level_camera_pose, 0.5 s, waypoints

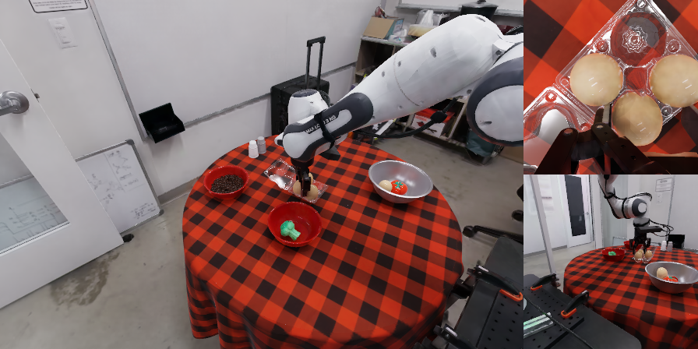R 114 611 668, 3 100 -1, 11 -1 -99, 64. Camera 651, -2 63 78, 100 4 0
R528653417503600499511499401064

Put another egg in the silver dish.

R527653418500600499513499401019
